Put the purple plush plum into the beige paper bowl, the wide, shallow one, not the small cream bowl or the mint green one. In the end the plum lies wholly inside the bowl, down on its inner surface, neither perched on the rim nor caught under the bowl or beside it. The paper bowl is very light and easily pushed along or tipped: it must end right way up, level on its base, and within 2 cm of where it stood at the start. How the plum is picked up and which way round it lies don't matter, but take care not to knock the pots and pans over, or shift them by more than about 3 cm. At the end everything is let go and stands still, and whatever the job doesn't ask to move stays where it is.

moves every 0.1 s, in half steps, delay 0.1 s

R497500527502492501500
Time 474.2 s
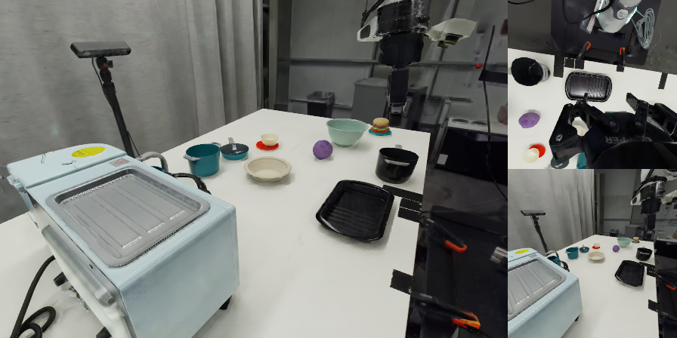C528 R576550377507598481460486410088e657448313

R493500555502484504500
R490502584502476504500
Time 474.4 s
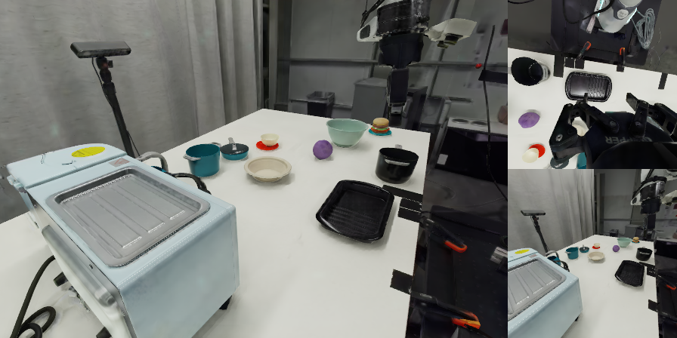C528 R576550379507598482462486409088e656448314

R489504605505470503500
R488508614505468503500
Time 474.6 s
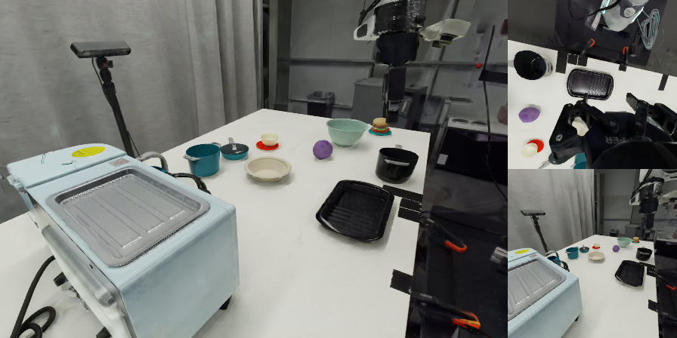C528 R576549385506598483468485407088e653447316

R488508588504474501500
R488508588503474499500
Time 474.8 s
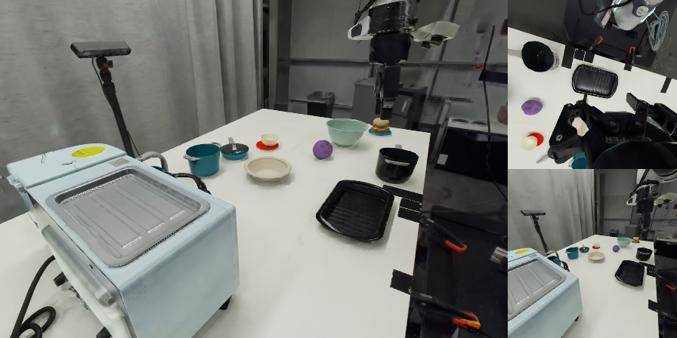C528 R575550392506598484474486405088e650447319

R488508592504472501500
R486508606506468502500
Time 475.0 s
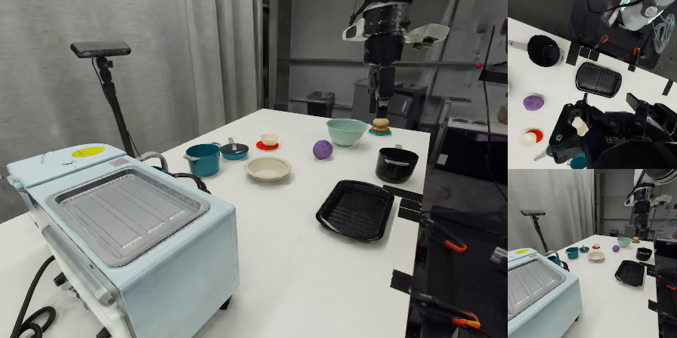C528 R574551397506599484479486403088e646446322

R489508583504476501500
R487510585504474501500
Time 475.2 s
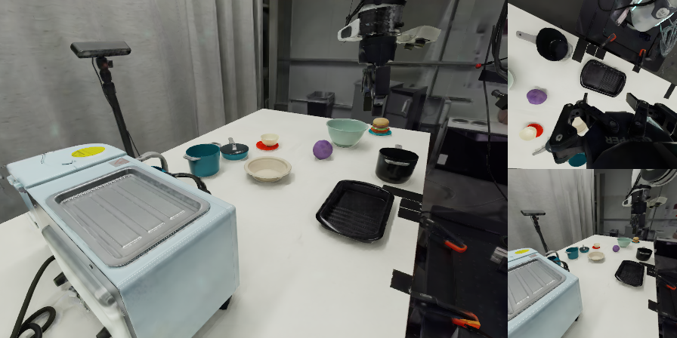C528 R574551403506599486486487402088e642446325

R486512591506472502500
R484514602505468503500
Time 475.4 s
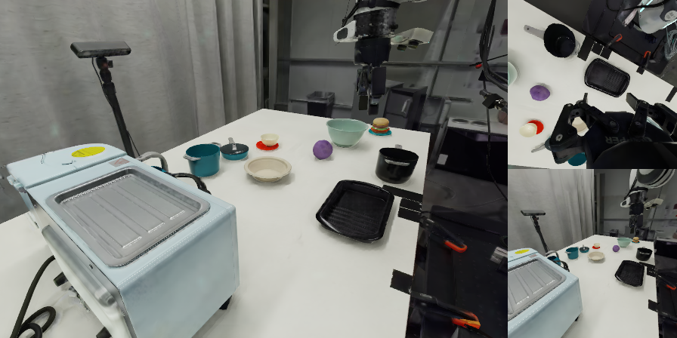C528 R573552408507599487491487401088e639446328

R488512581503476502500
R486514584503476502500
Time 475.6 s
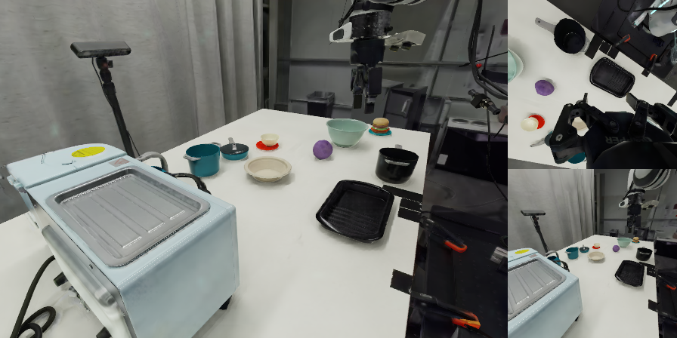C528 R573553415507599488498489401088e635447331

R481516588504472505500
R477518597504470505500
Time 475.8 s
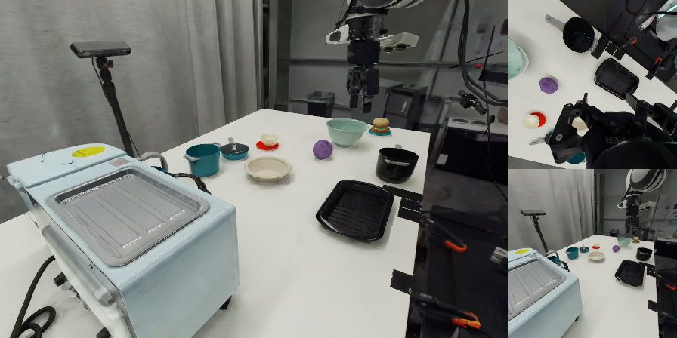C528 R572554420508599490504490401088e632447334

R481516576502476504500
R481520581501476506500
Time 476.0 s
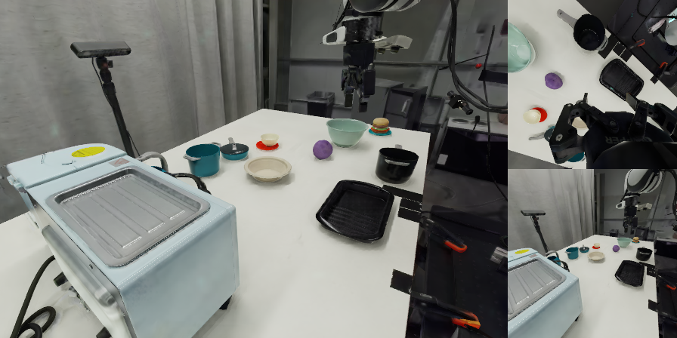C528 R572555426508599491511491401088e628448337

R479522587501474506500
R480524599503472507500
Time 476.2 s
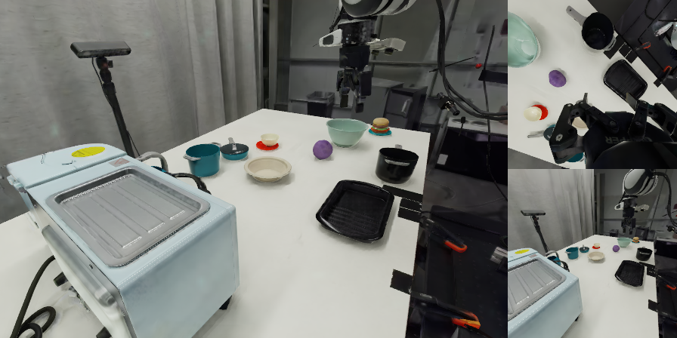C528 R570557430507599492517491402088e624449339

R485520581501478506500
R484524583501476506500
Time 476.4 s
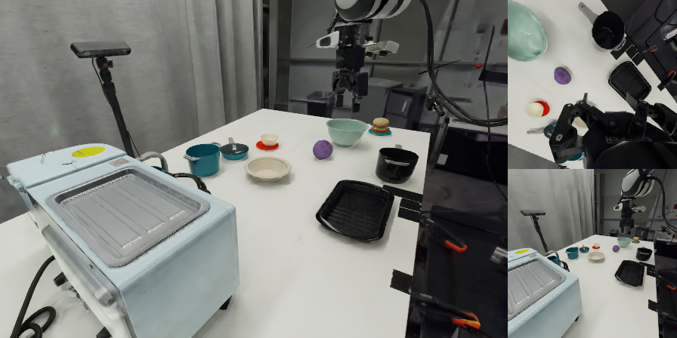C528 R570558437507600493523492403088e621451342

R484528587503474507500
R481532598505470508500
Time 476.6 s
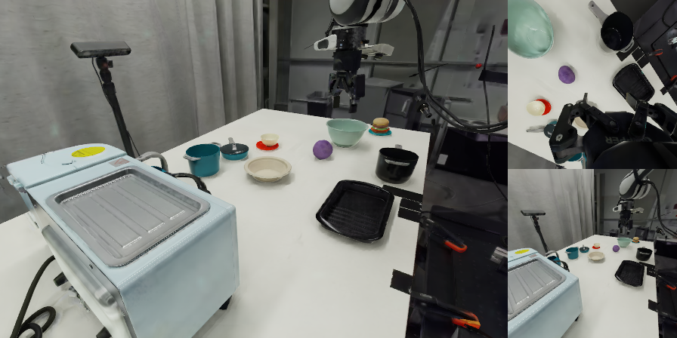C528 R569560441506600494528492404088e617453346

R485526578504478505500
R484532580504476505500
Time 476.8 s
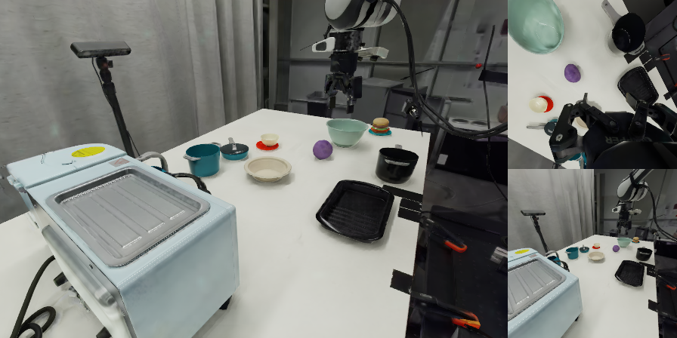C528 R569562447506600495534494406088e614455349

R481536583503474507500
R480542592503470507500
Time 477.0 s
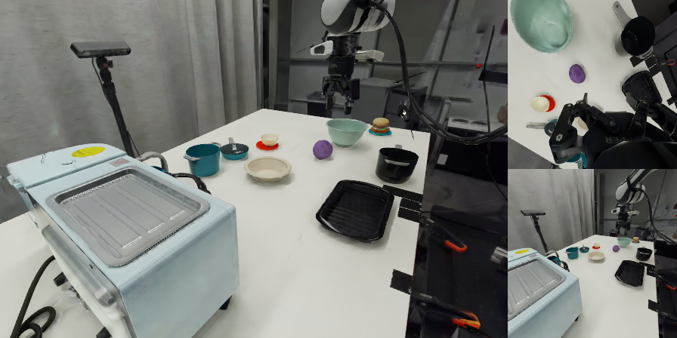C528 R568564452505600496540494408088e611457352

R482534574501478506500
R482544572503476507500
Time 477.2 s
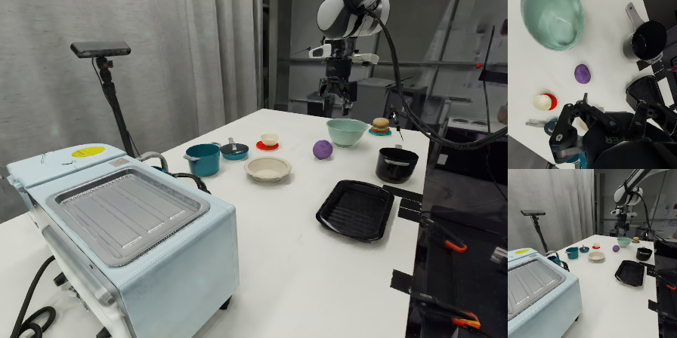C528 R568567458505600497545495411088e609460355

R480548568503476507500
R479548565503476507500
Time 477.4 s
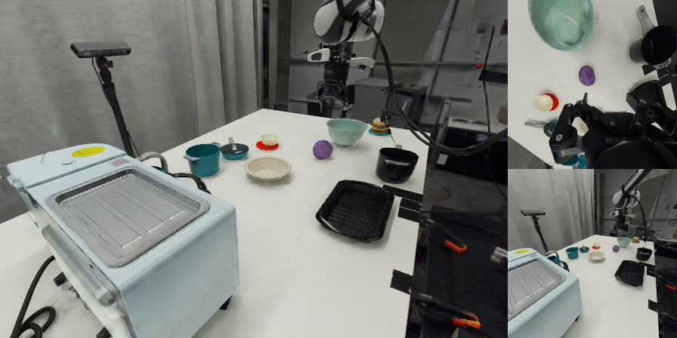C528 R567570462504600498550496413088e607463359

R482546560503478507500
R483534548503482507500
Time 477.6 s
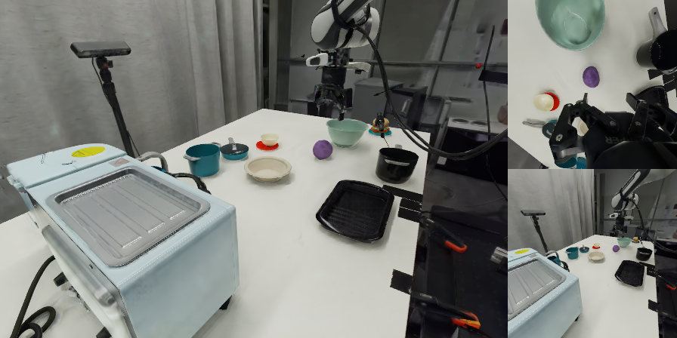C528 R567574465504600498554496416088e605465362

R485530538502484508500
R484526528500486507500
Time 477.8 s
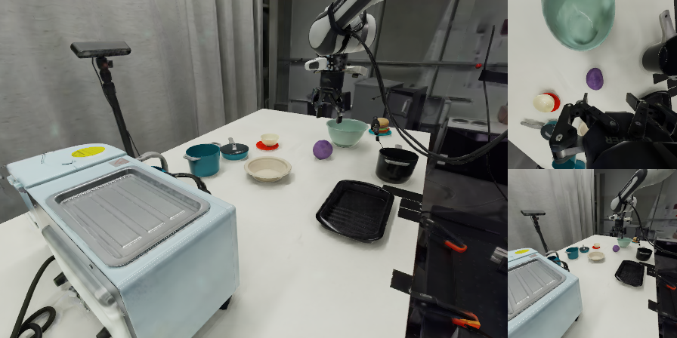C528 R566577468504600499557497418088e604467364

R486526522500488507500
R488524518501490506500
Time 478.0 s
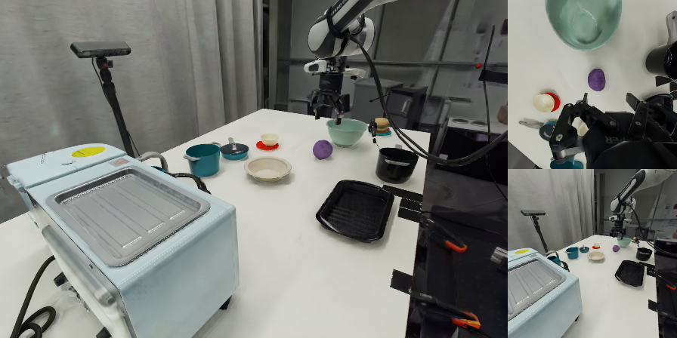C528 R566578469503600499560497420088e603468365

R488522518503490507500
R489520517503490507500
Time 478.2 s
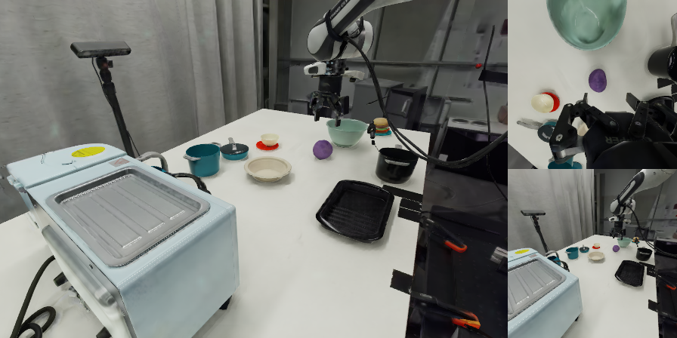C528 R566580470503600499561497421088e603469366

R487520516500492507500
R488518514500492507500
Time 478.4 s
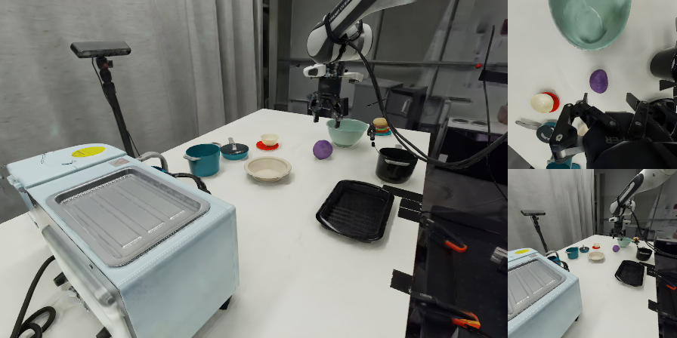C528 R566581470503600499562498422088e603470366

R490514512501494506500
R491508511501496506500
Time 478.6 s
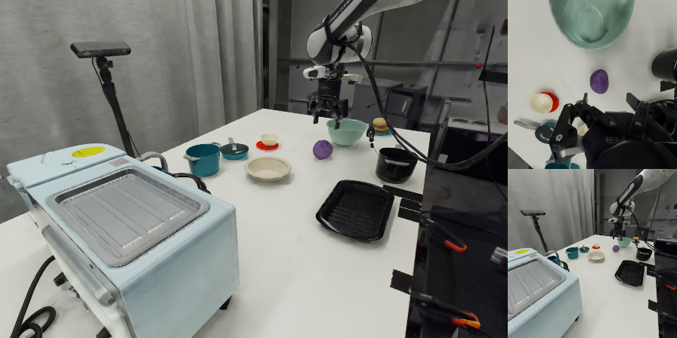C528 R566583470503600499563498423088e603470367

R491504511501496506500
R489502510501496506500
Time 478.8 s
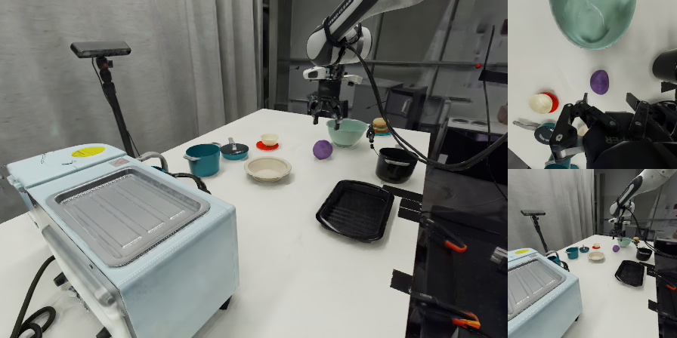C528 R566583471503600499563498423088e602471367

R491502511501496506500
R492502509501498506500
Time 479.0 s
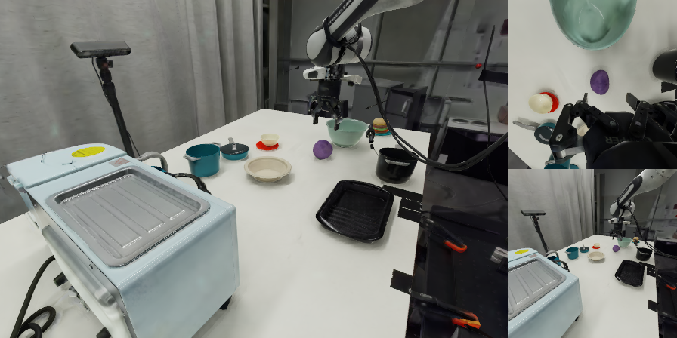C528 R565583471502600500564498423088e602471367

R493502507
R495502504
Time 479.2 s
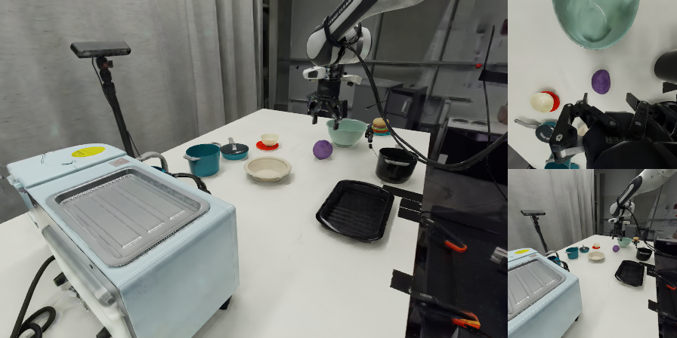C528 R565583471501600500564499423088e603471368

R496502502
hold
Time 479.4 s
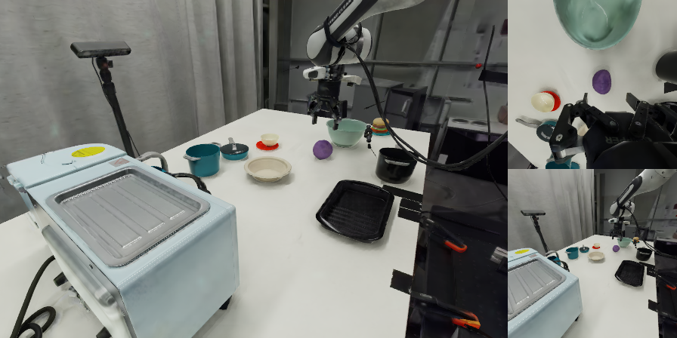C528 R565583472500600500564500423088e603471368

hold
hold
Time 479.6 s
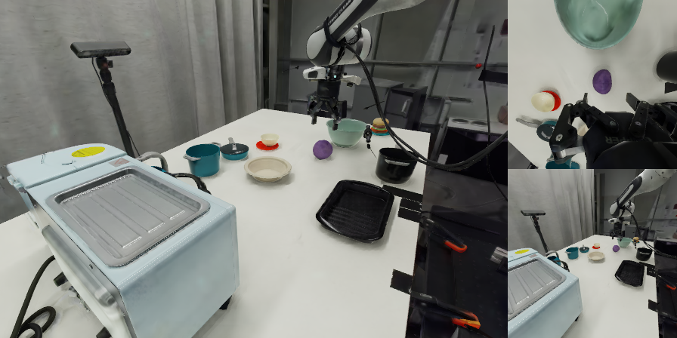C528 R564583472500600500564500423088e603471368

hold
R508528503
R513558506
R514556504
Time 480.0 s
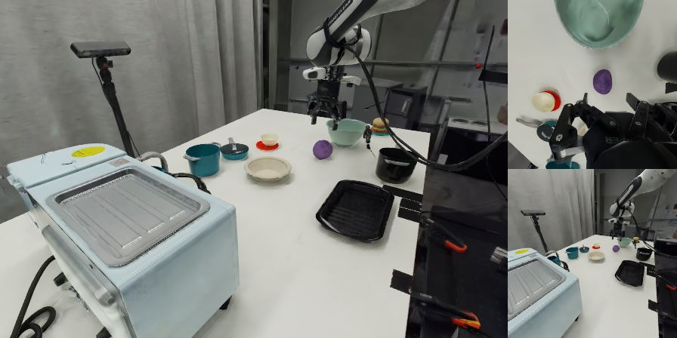C528 R565585472500600500564500423088e602472369

R511566502
R506562499
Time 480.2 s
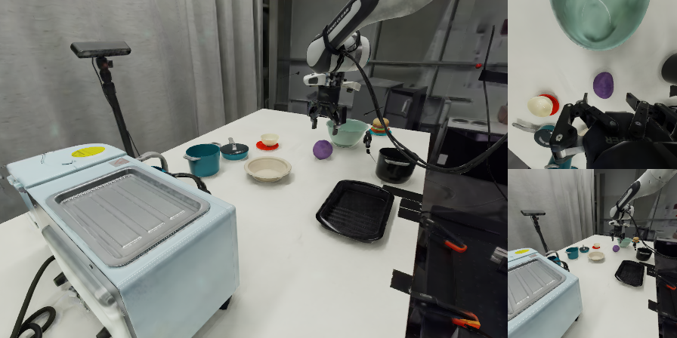C528 R566591473500600500564500423088e601474371

R502558497
R502552497
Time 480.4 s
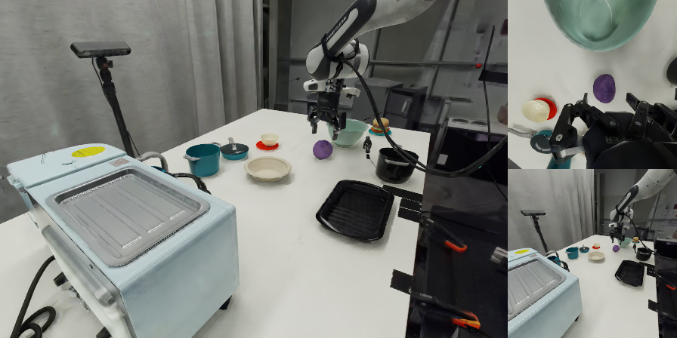C528 R566596473500600500564500423088e601476372

R502538497
R502530497
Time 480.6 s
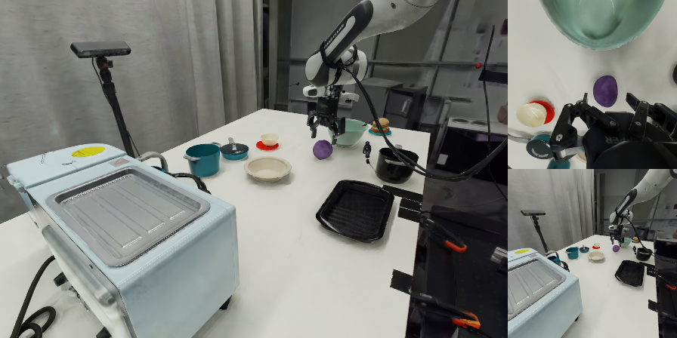C528 R566599473500600500564500423088e600478373

R502522497
R502520497
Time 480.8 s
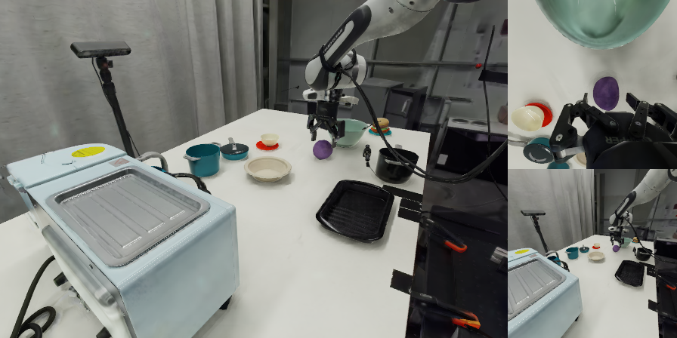C528 R566601473500600500564500423088e600479374

R502518497
R502520497
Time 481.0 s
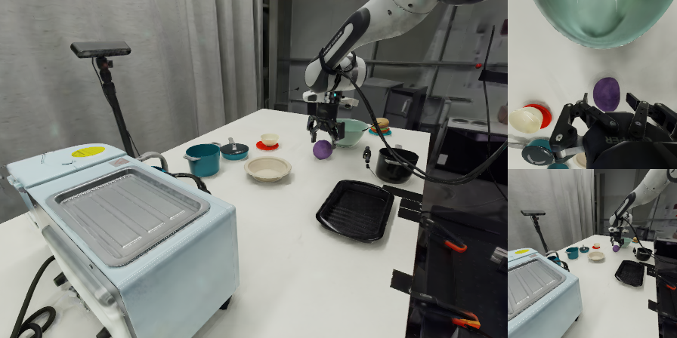C528 R566603473500600500564500423088e599480374

R501520496
R501520496
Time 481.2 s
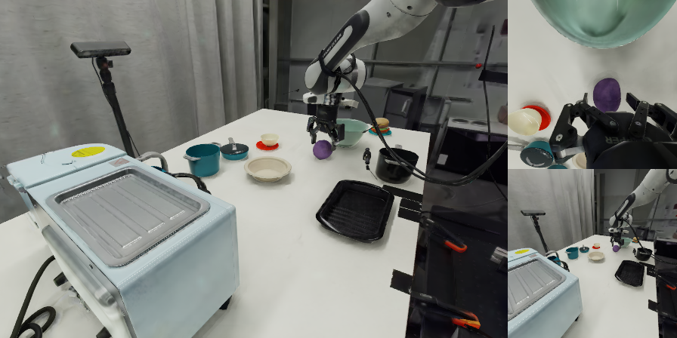C528 R566604473500600500564500423088e599480375

R501512496
R501506498
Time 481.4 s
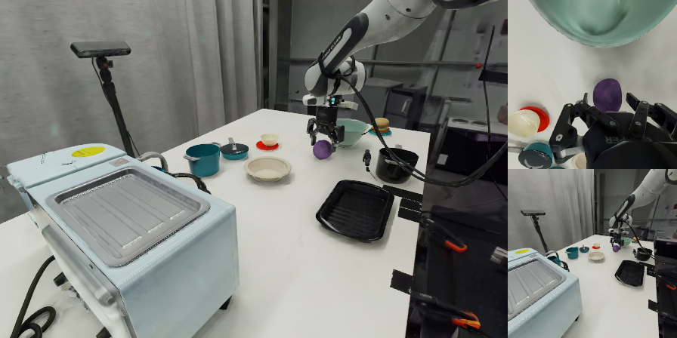C528 R566606473500600500564500423088e599481375

hold
hold
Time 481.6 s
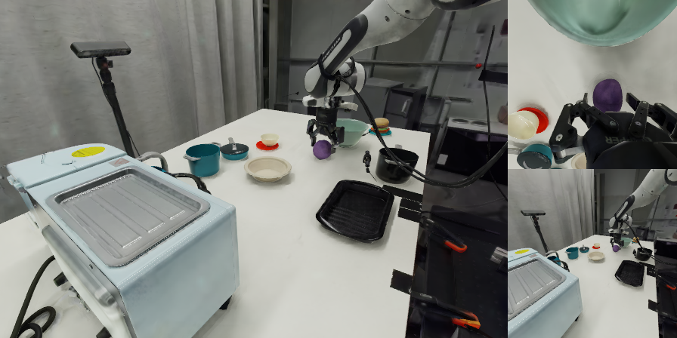C528 R566606473500600500564500423088e599481375

hold
R499498497500498500460
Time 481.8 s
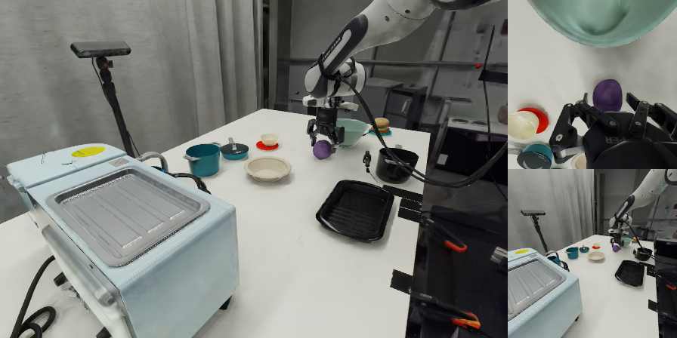C528 R566606473500600500564500423088e599481375

R499498497500498500460
R499498497500500500460
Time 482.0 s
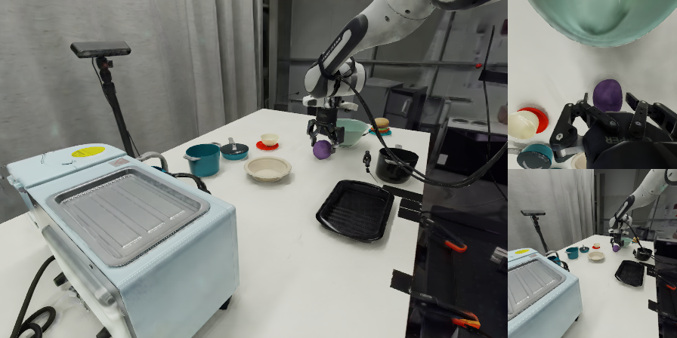C528 R566606473500600500564500423076e599481375

R501498498500500500460
R501498498500500500460
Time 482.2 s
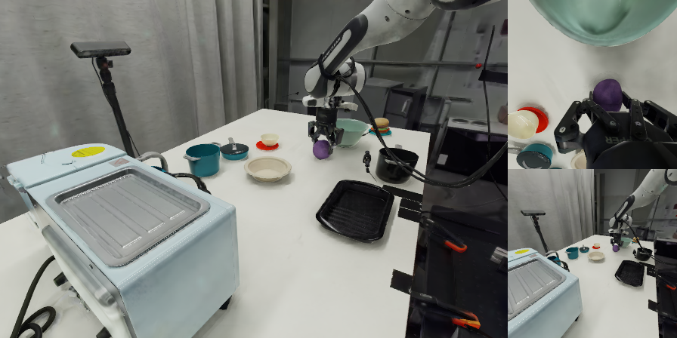C528 R566606473500600500564500424056e599481375

R501498498500500500460
R502498497500500500460
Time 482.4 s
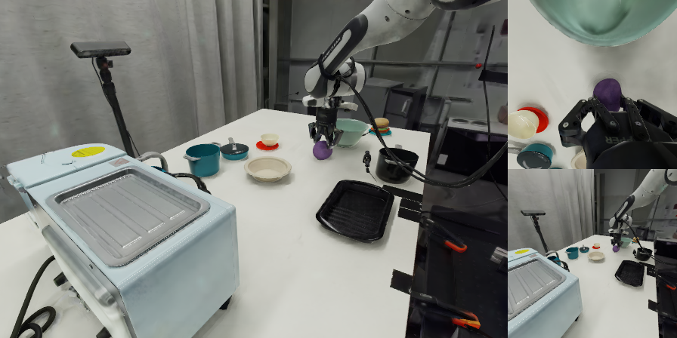C528 R566606473500600500564500424038e599481375

R502496497500500500463
R499472494500500500466
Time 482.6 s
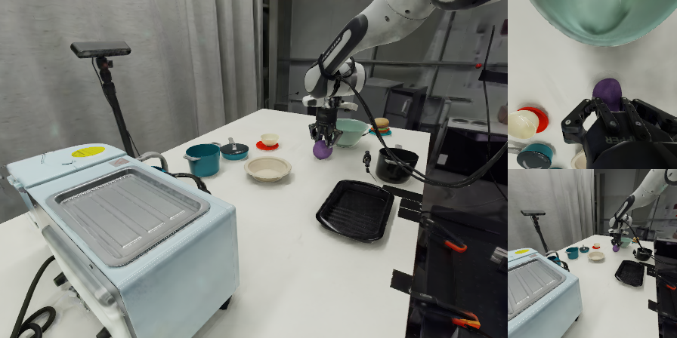C528 R566606473500600500564500424034e599481375

R494446491500500500466
R474414478500500500466
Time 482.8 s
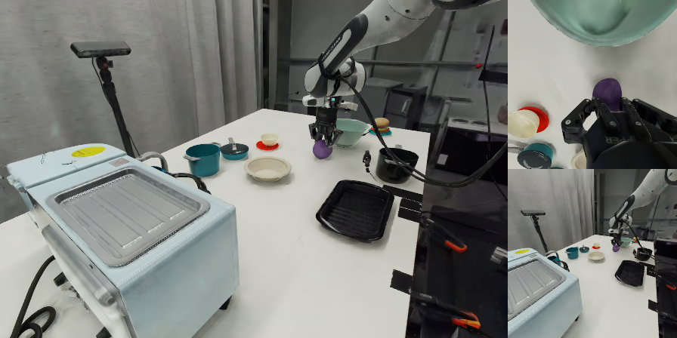C528 R566604474500600501564501424034e599480375

R455392459
R443400441
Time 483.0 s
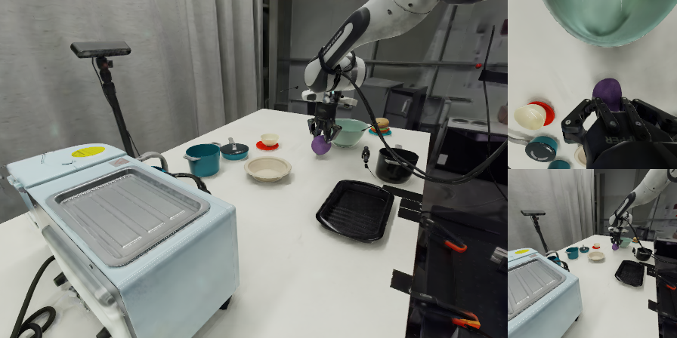C528 R562598474497600502565503424034e600477372

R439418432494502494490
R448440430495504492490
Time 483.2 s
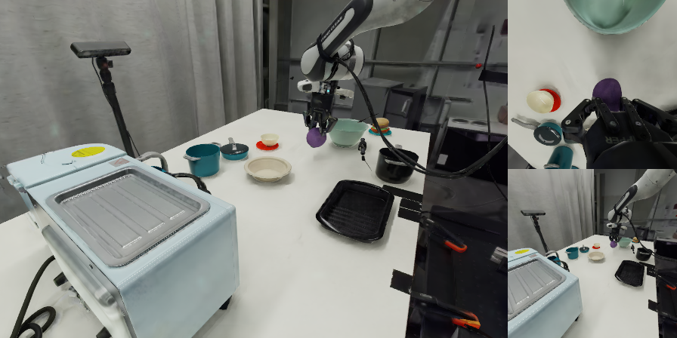C528 R555590470496600502566504425034e600474369

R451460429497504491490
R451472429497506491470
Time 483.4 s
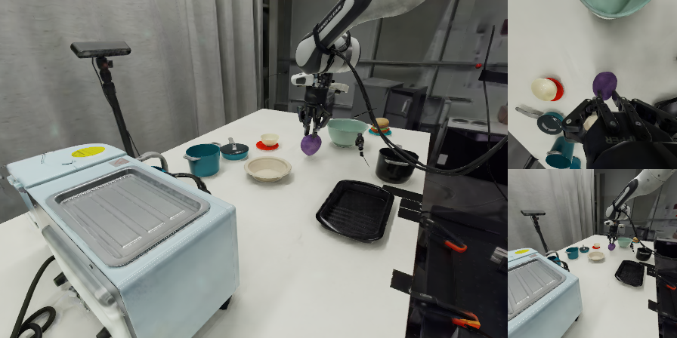C528 R550586466496600501566504425021e599472367

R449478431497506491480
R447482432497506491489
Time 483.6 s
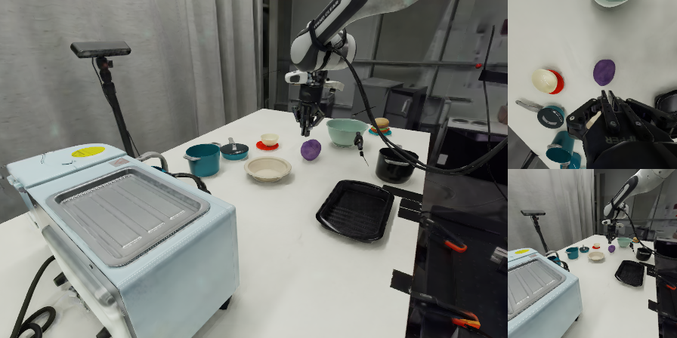C528 R544585462496600501566504425004e598471364

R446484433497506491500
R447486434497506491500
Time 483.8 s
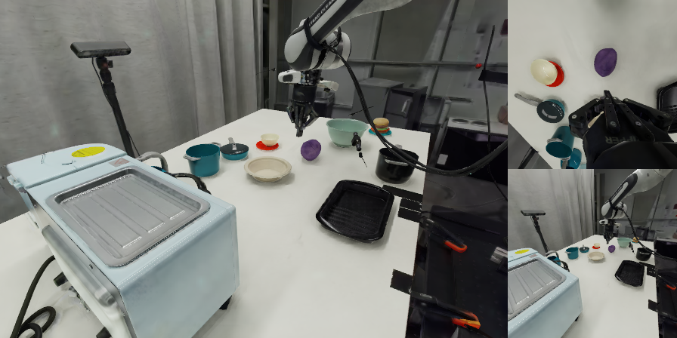C528 R538584458496600501566503425000e597471363

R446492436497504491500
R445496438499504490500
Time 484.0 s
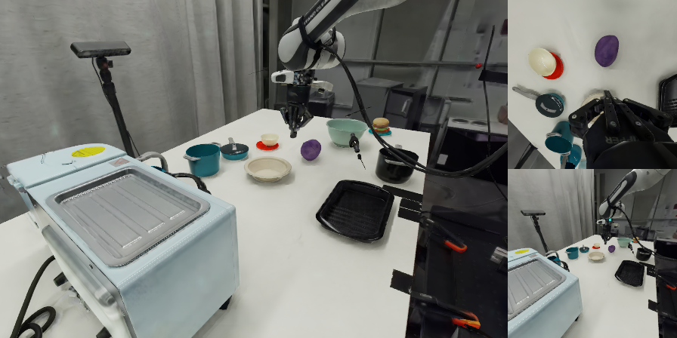C528 R532584453496600500566503425000e595471361

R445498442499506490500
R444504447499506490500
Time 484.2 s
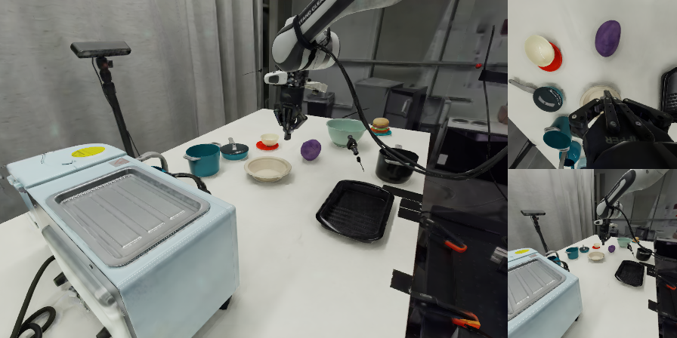C528 R527584448496600500566503425000e594471360

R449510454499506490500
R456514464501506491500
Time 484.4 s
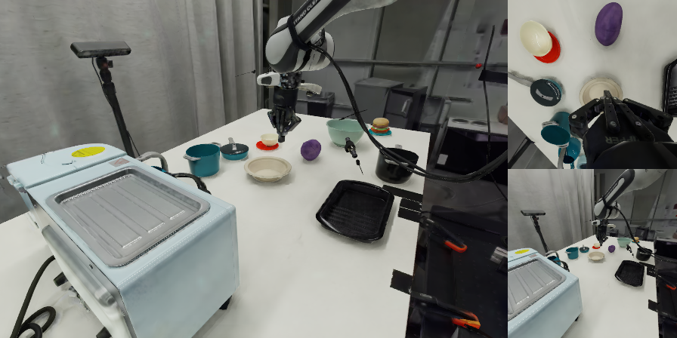C528 R522584444495600499566502425000e593471358

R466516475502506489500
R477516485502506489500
